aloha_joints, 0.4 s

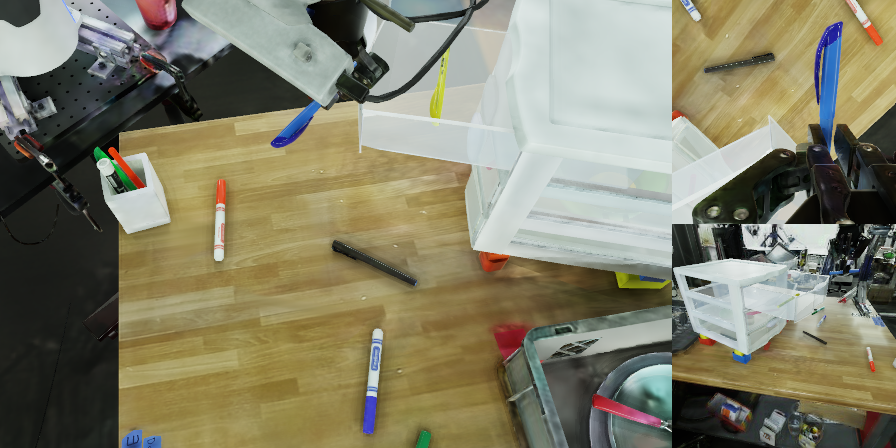R joints -6 11 16 -106 1 113 -86, 580 102 318, -9 3 -100, -99 -8 8, 10. Camera 860 -186 777, -32 35 -88, 73 68 1
[-0.112, 0.191, 0.285, -1.854, 0.010, 1.966, -1.505, 0.12]

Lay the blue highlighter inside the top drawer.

[-0.036, 0.211, 0.329, -1.785, -0.002, 1.911, -1.413, 0.00]
